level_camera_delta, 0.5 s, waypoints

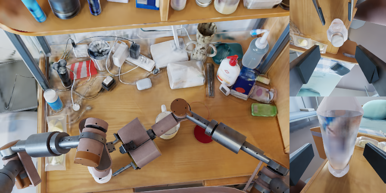R -114 1184 228, -82 26 -51, -52 0 85, 78. L -148 1051 209, -14 99 -7, 40 0 -92, 55. Camera 1306, 0 93 36, 100 0 0

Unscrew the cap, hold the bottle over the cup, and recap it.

R479505487500499501500 L499512500501524499491
